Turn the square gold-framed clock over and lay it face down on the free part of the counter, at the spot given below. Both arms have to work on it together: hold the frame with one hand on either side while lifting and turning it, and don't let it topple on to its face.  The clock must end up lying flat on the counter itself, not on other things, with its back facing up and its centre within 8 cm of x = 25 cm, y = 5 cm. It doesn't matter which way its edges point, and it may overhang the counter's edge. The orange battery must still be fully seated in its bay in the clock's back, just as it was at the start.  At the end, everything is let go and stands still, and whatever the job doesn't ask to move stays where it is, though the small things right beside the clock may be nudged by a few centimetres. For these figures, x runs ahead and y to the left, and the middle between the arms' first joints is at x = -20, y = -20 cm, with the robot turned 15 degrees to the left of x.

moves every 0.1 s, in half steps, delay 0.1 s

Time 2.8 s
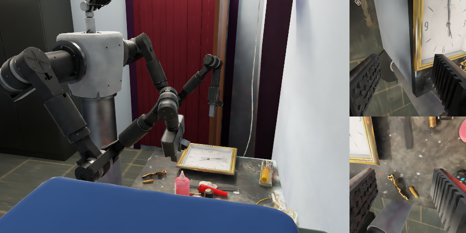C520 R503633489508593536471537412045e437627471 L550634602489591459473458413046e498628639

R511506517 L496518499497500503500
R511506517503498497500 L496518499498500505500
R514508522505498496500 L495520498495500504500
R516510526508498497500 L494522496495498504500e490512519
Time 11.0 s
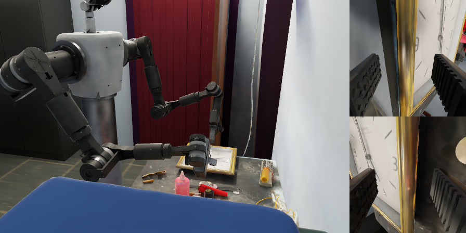C520 R534662517517575564479566428045e438626475 L550662583483569430482428433046e484640654

R502508510 L497508492e502502510
R501506508e498500490 L497506492e502502512
R501508508e498500488 L498508494
R499510504 L498508494
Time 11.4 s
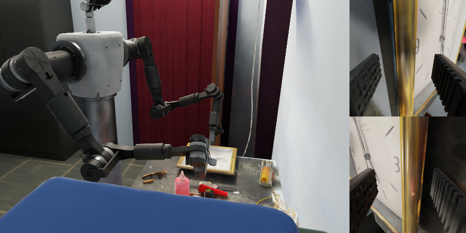C520 R534664519516575563480566427045e437626476 L549664581483569430482428433046e484640654

R501506504 L498506494
R502506506 L498506494
R502506506 L498504494
R500504506 L498504494
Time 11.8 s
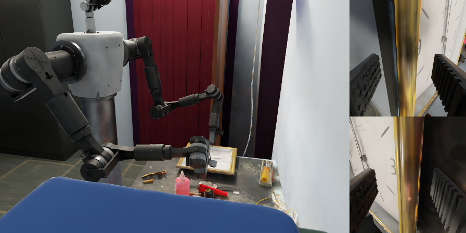C520 R534665520516576563479565427045e437626475 L549665580483569430482428433046e483640654

R499504504 L498504494
R501504504 L499504496
R501502504 L499504496e504500511
R501502504e500500489 L499502496e505500513
